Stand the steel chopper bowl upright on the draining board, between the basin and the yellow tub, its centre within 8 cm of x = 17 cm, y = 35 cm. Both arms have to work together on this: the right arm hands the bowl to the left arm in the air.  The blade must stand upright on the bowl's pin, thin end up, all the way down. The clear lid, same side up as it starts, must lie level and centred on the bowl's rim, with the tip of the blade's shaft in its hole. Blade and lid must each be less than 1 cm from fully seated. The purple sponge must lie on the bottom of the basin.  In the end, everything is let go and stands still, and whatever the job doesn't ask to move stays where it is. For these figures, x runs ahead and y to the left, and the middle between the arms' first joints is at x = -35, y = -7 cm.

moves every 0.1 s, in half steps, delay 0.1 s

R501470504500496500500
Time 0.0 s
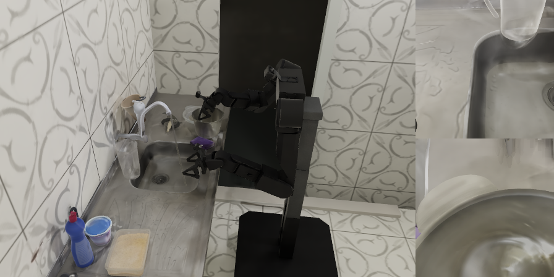C534 R486770707440579509515500599100e574757744 L470772591407536512514502599099e585783564

R502438514500492498500
R496432529496480503500e501432563
R491444552497472506500e525416581
R504476570504470499500
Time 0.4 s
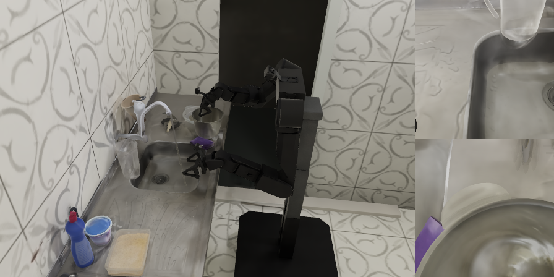C534 R487762708441580496499504600100e574750750 L470772591407536512514502599099e585783564

R503490562500472498500
R499500569497474496500
R500508575499476492500e537434547
R503514580499478492500e530434542
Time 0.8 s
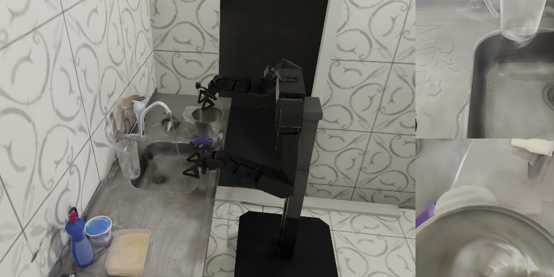C534 R487759714444579477472508596100e581738760 L470772591407536512514502599099e585783564

R502512576501474492500
R496502573499474494500
R490496574497476496500
R490500562499492496500
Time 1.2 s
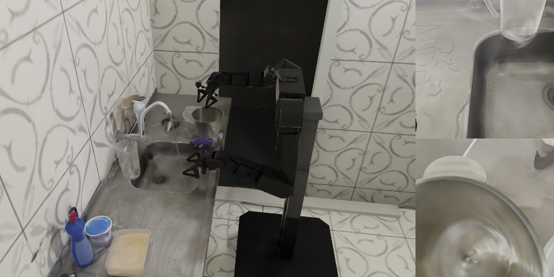C534 R489760723454580462448511585100e584730765 L470772591407536512514502599099e585783564

R492502556499494494500
R500500540499484496500
R493498551500488498500
R496498543
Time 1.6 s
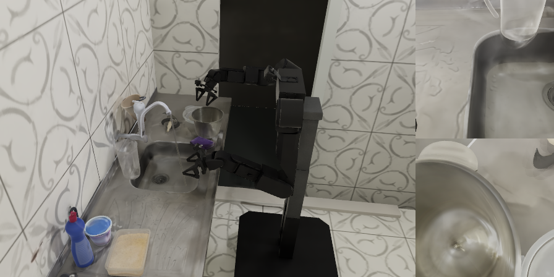C534 R488761728460580455439513578100e583727766 L470772591407536512514502599099e585783564

R497500539501498496500
R500498530499492496500
R495494537500494498500
R495498535500494498500
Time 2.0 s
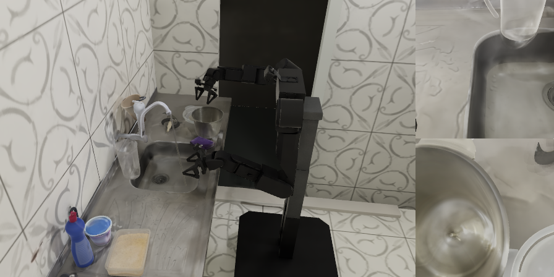C534 R488761732464580452434514574100e581725766 L470772591407536512514502599099e585783564

R496500531499492496500e482476504
R494498527499496496500e485474506
R495498525
R499496522
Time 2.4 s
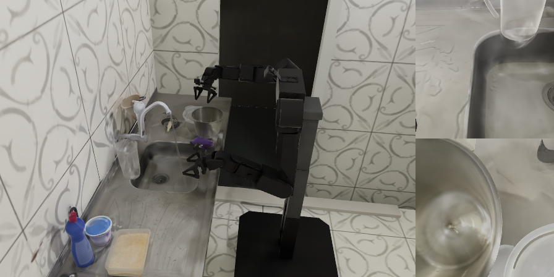C534 R488761734469581450430516569100e578723766 L470772591407536512514502599099e585783564

R500496518
R500496516
R500496516
R500496514
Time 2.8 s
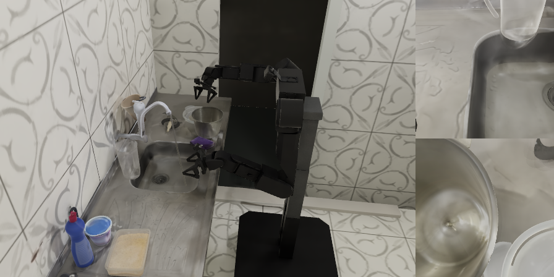C534 R488761735468581450430516570100e578722767 L470772591407536512514502599099e585783564

R499496506
hold
hold
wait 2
R492520489500500500460
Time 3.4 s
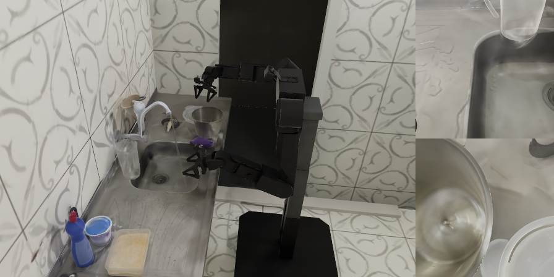C534 R488761736468581451431516570100e578723766 L470772591407536512514502599099e585783564

R483540478500500502460
R482558470500500500460
R482558458495498497480
R491558465
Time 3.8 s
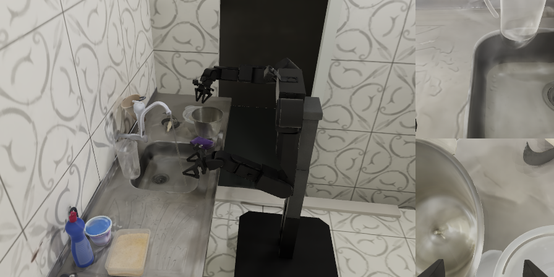C534 R484765733465580451431514571044e576725765 L470772591407536512514502599099e585783564

R499546478
R502540482
R500540482
R499540478
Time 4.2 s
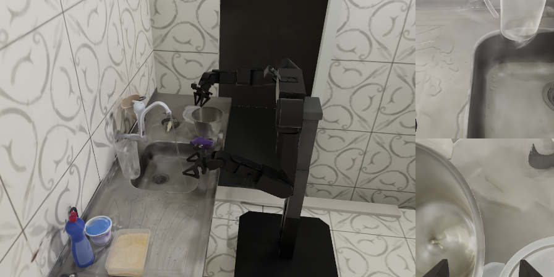C534 R482769731466580451431514571044e574728763 L470772591407536512514502599099e585783564

R501540476
R503538479
R503538481
R503538481
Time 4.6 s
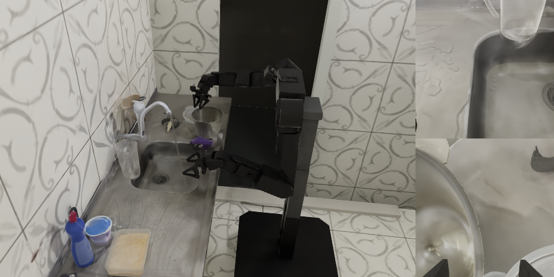C534 R481772729466580451431514571044e572729762 L470772591407536512514502599099e585783564

R503536481
R504530483
R506526487
R506524487
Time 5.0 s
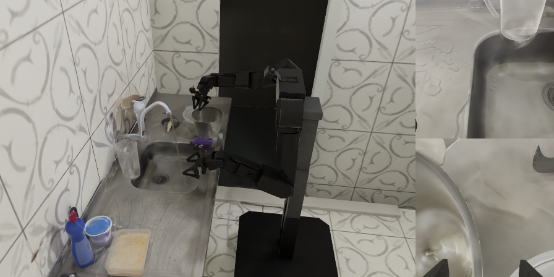C534 R480774729466580451431514571044e571730762 L470772591407536512514502599099e585783564

R506522487
R506522487
R507518489
R503510495
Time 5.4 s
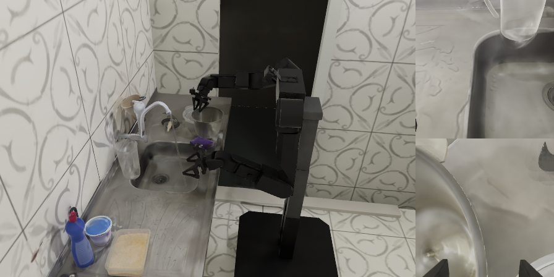C534 R481776727467580450431515570044e571731761 L470772591407536512514502599099e585783564

R502504500
hold
hold
R500502498500500500460 L500500500500500500460
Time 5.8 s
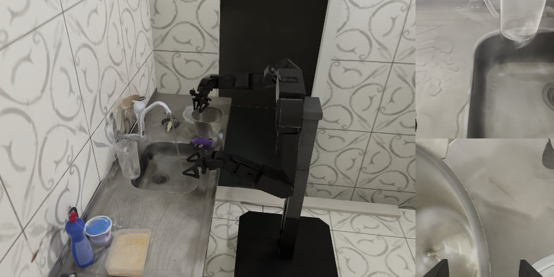C534 R481776727467580450431516570044e571732761 L470772591407536512514502599099e585783564

R500500500500500500460 L500500500500500500460
R500500500500500500470 L500500500500500500460
R500500500500500500490 L500500500500500500479
R500498500500500500495 L504488514499504494495
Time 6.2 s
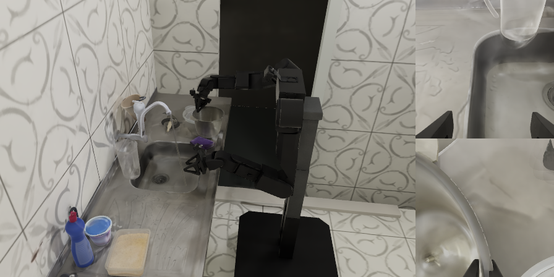C534 R481777727467580450431516570006e571732761 L470772591407536512514502599044e584783564

R500500500500500500495 L510476527498510486500
R500498500500500500495 L507450537496514488500
L504436546497516490500
R500470498 L506442542497516490500
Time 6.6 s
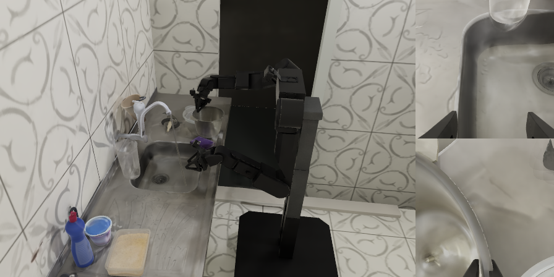C534 R481777727467580450431516570006e571732761 L473769596415550517520502598044e579783565

R501440494 L507448535497514492500
R497432490 L505462524497510496500
R496422468501502510495 L506462527499512492500
R491418453501510510495 L511462535496514486500
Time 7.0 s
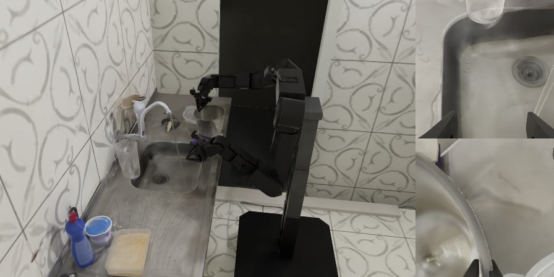C534 R483774726470583453436519574006e572731762 L475764602422558523528500596044e571782566

R497428452500500512495 L500458526498510498500
R504452441499500510495 L504460530499512496500
R504470439499510506495 L513470539498514484500
R509474416499508508495 L509456551498516488500
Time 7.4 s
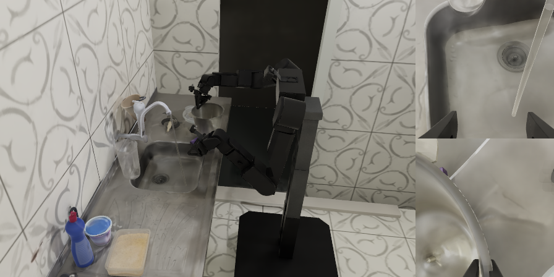C534 R482766718464582456442517579006e573731761 L477759607430566526535500594044e561779564

R507474406499506508495 L508450555501518490500e394444420
R504472400499504508495e482518484 L514466561502520486500e365396353
R503472403499504508495e475516483 L513476535483522492500
R503478407499506508495 L511478537489518491500
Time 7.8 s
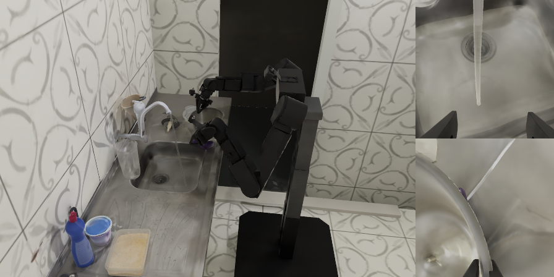C534 R483768704461583461450516585006e571736758 L478752616440572534543494590044e541767552

R499472403497506508495 L521482564496524486500e405408471
R502472429497500508495 L513488535495516495500e438432476
R501474437497498508495 L502492514495508497500
R497478450499506506495 L511502523497510490500
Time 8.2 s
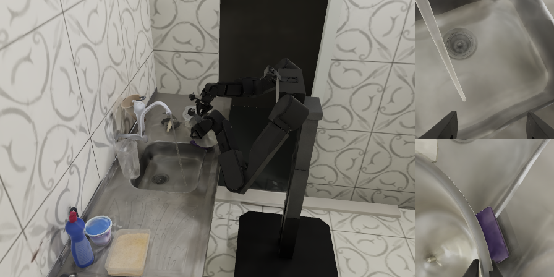C534 R483766693457583464456515589006e567741754 L481749625450576540553490584044e526752545

R498478440497504506495e467504482 L511496533499512490500e465466507
R501476447497496506495e475494491 L501490524501506496500e464460499
R497470464499496508495 L498496514498504498500
R484460472497502510495 L503504510497506494500
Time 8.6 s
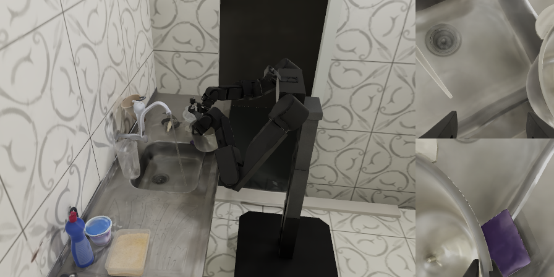C534 R484769686457584465460517590006e564743751 L483747631456578544558487581044e521747545

R487460463497500510495 L501502510497504494500e477466493
R491464463499498510495 L497498510499504496500e471456492
R492464469499498510495e475484497 L495496505496504501500
R490464471497498510495e476482499 L496502499495500497500
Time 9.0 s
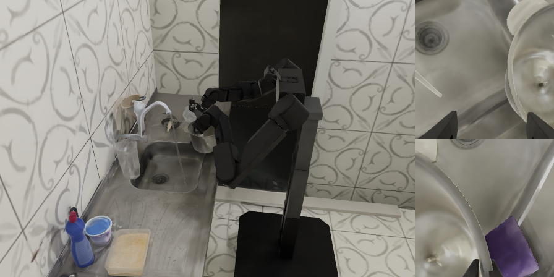C534 R483769682455583467463517592006e561744749 L484747634460579546560485578044e517742545

R490460473499498510495 L501506506497502494500e481466495
R493466477497500508495 L499500510e477458493
R494464475497496508495 L494496497
R492464483497496510495 L495502491
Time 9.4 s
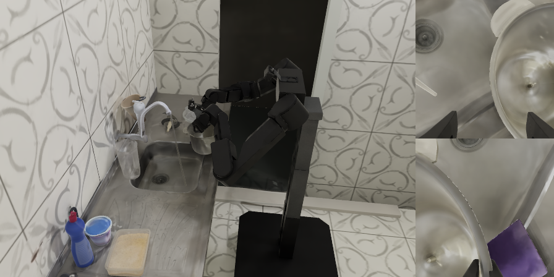C534 R483768679455583467464517592006e559743748 L484747635462580546561484578044e515738545

R492464489499496510495 L499504494
R491466491499496510495 L499504494
R493466491499496510495 L499504494
R493466491499498510495 L499502494
R493472493499498508495
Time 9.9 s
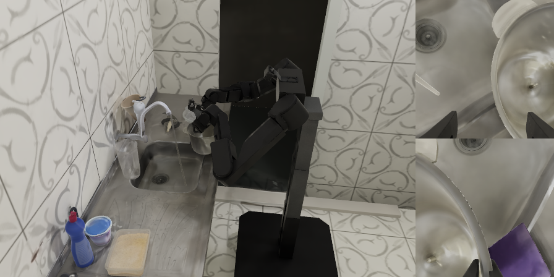C534 R482766679453582467463516591006e559743748 L484747635462581546561484578044e514737544

R495484497
R498494498
R498496500
R498496500
R500496500
R500496500
hold
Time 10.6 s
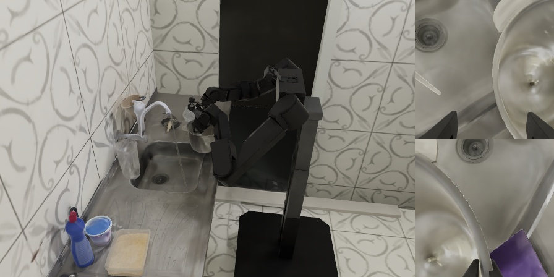C534 R482764678452581466462516591006e558743748 L484747635462581545560484578044e514737544

hold
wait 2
L494522515
L490544528
L487560534e495508521
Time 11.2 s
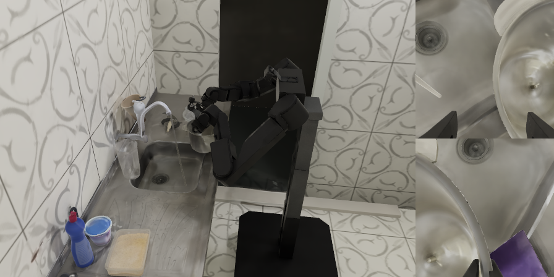C534 R482764678452581466462516591006e558743748 L482749635460580545560485579044e514737545

L493562537e493508523
L496548533
L493520525
L497520525
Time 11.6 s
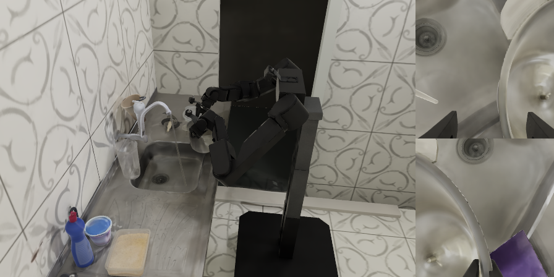C534 R482764678452581466462516591006e558743748 L480758639461581544559485579044e514738547

L497520525
L499526524e494502517
L503526522e494502515
L500520518
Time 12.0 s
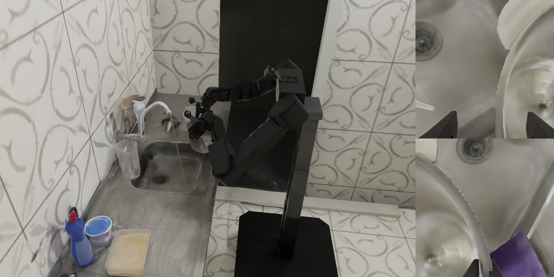C534 R482764678452581466462516591006e558743748 L480762641462581545560485578044e513738548

L492508517
L497510521
L499512524
L503510520
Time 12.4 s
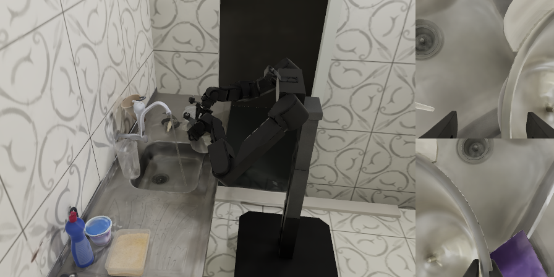C534 R482764678452581466462516591006e558743748 L477764642461581544559485579044e513738549

L504506516
L506504515
L506504515
L506504515
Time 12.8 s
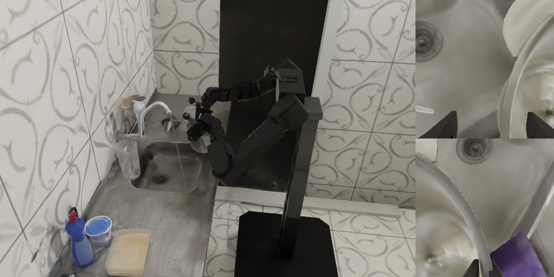C534 R482764678452581466462516591006e558743748 L477764643461581544559485579044e513739549

L506502511
L505504505
L502504502
hold
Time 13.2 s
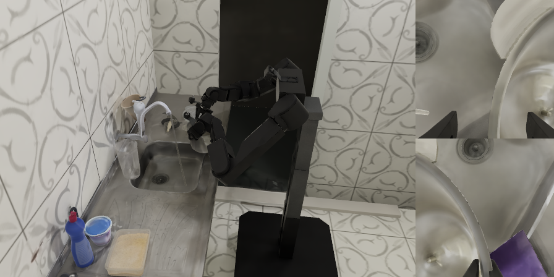C534 R482764678452581466462516591006e558743748 L478765644462581545560484579044e513739550

hold
hold
L500498500500502500460
L500498500500502500460
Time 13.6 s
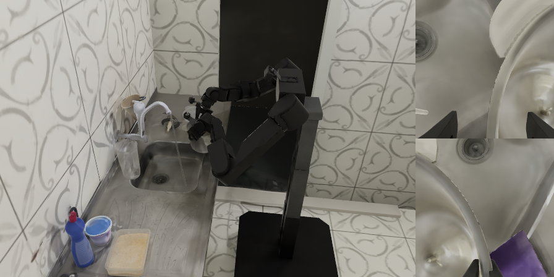C534 R482764678452581466462516591006e558743748 L478765644462581545561485578031e513740551

L498498498500500502469
L495500495500496500489
L499500496500500500491
L499500496498500500491
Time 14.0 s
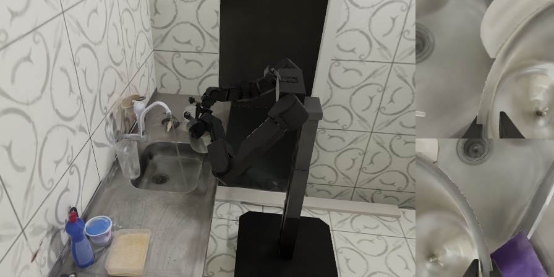C534 R482764678451581466463516591006e558743748 L478765645462581546560484578009e513740551

L499498496498500502491
L499498496
L499500496
L499500496
L499500496
L499498496
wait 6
R500502500500500500540
R498502500500500500540
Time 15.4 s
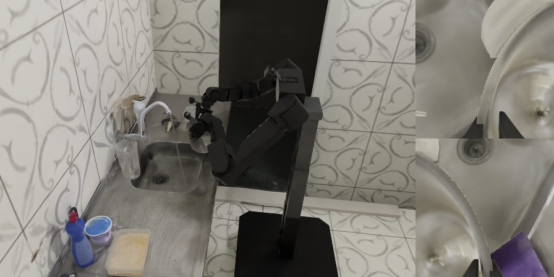C534 R482764677452580465461515591014e558743748 L478765644462581545560485578004e513740551

R499504504500502498531
R501508504502502498511 L499492510
R509494507 L499488510
R517480510e503474520 L499490506
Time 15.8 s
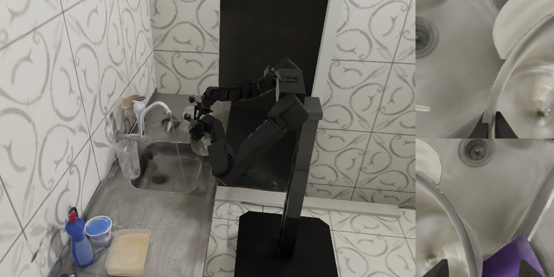C534 R482763678451580466462516591045e558741749 L479767643463582544561486578004e513739550

R523464517e506460529 L499490506
R524454525506496501500 L497492505
R515470522510490501500 L503494479
R503484520514486502500 L510494452
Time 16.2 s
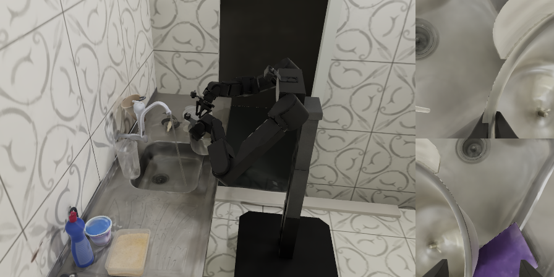C534 R484756682451581467460513591045e558735753 L478765644462581545561485578004e514739548

R491500521518486500500 L518498427
R483514523518488498500e484456514 L516508411
R474522528518492498500e484456512 L517506415
R474524534520492497500 L517500421
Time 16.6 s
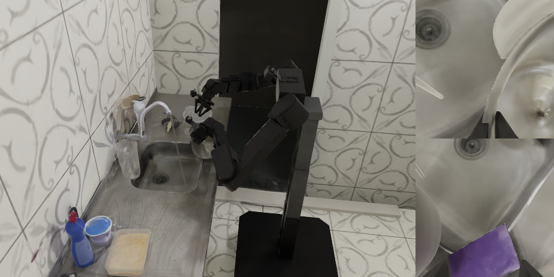C534 R482755684454584471450502586045e556730755 L482764630462581545561485578004e520737537

R476524530518492498500 L513500417500498498497
R476526530518492498500 L509502416
R472522530520492497500 L504502415498494498497
R472522528520492497500e478468501 L502504415498492498497e556484438
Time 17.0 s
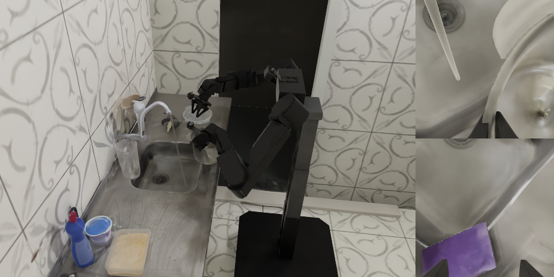C534 R478758687456587476442493582045e553724755 L483764616462581546560484578004e529734524

R471522524518490500500e478466499 L500504415498492498497e557482442
R473522524518490500500 L498506415498490498497
R474524528518492498500 L496506414496490499497
R475524526518492498500 L492502414498490498497
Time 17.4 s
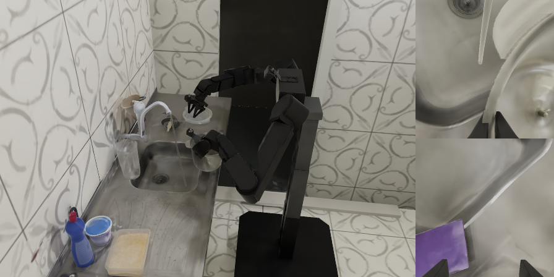C534 R474761691457589483436484575045e549720755 L483763602460581544557484581004e538729513

R472520520518490500500 L490506413498490498497
R472520516518488498500 L485510407496488499497
R472520516518490498500e474476487 L477514404495488497497
R470520520518490500500e474476489 L473512407495488497497
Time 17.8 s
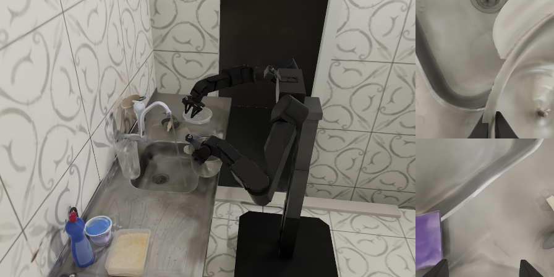C534 R469763694458590489430476567045e546717753 L482763589459580544555483582004e547722506

R472520520518488500500 L465512408496486499497
R474522518516490500500 L463512408496486499497e532476480
R474522518518490500500 L459514409495486497497e526482484
R474522518518490498500 L459516409497488496497
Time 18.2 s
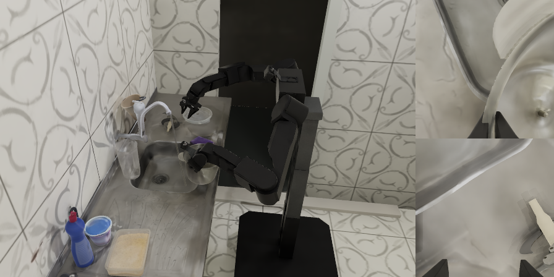C534 R465766697458591496424467557045e542713751 L476764576457580542551484584004e552718502

R472520516518490498500 L453514412495488497497
R472520518518488498500 L449512406495486497497
R474522518518488498500 L446510413498486498497
R472522520518490498500 L442502413498486500497
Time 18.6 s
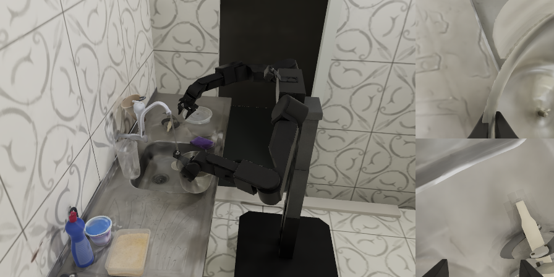C534 R460768699458591502419462545045e538711749 L469767564457581540548483586004e553716501

R474522518518490498500 L440500413496486501497
R474522518518490498500 L442502415498486498497
R476522517518490496500 L442504419500488498497
R476524519517490494500 L443508423500488500497
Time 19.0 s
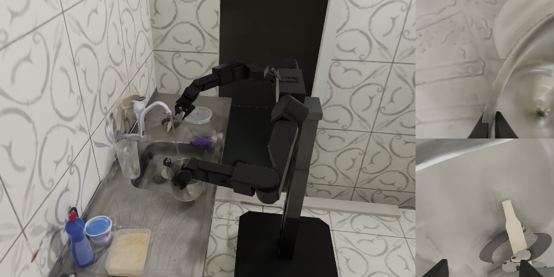C534 R455771702459591509415459533045e534709745 L459767550455582536544485588004e551715501

R474522518518488496500 L446516433500488500497
R476520519518490496500 L453522440500490500497
R486516514512496496500 L470518456500492498497e487518512
R486514512510496497500 L477522463500492498497e489518512
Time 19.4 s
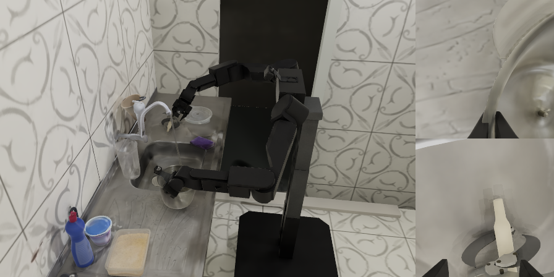C534 R452774704460591514412458523045e530707741 L451770541453581534540485590004e548717503

R486516512512492496500 L480524470
R486514512512494496500 L484532472
R489510510508498497500 L488522473500494498497
R491510509508498499500 L489516477
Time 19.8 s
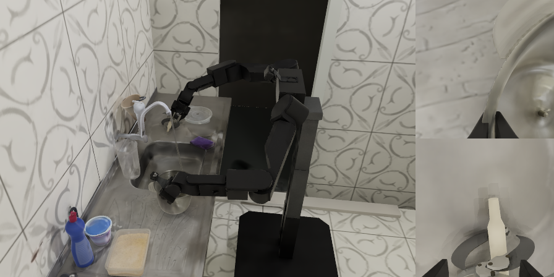C534 R450776706461591517411459517045e528706739 L449773537452581534539484591004e546720505

R491510509508496499500 L490516483
R493512505508496497500 L490518487
R491510507508496497500 L494520487
R491508507508496499500 L494520485
